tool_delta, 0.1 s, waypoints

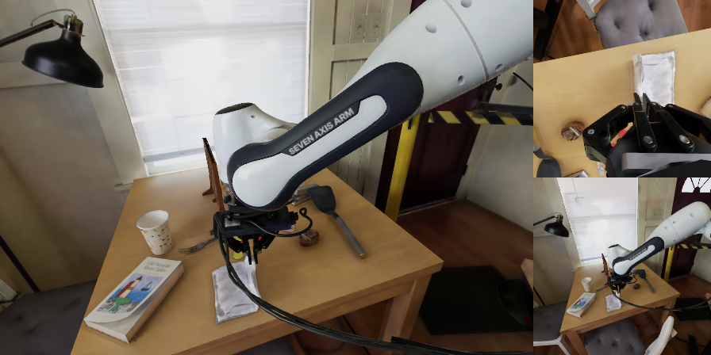R -58 432 423, 1 100 -2, -99 1 -13, 9. Camera 536, -3 47 88, 100 6 0

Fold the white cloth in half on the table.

R498495500500498496491
